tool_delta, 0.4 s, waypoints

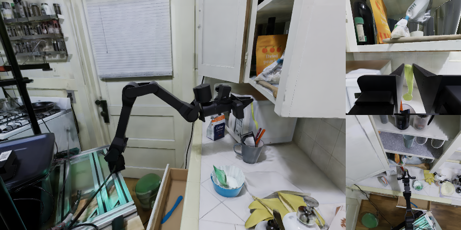R 299 204 660, 98 -20 4, 4 2 -100, 14. Camera 510, -2 36 93, 100 4 0

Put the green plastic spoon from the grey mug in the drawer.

R508500493500505500486
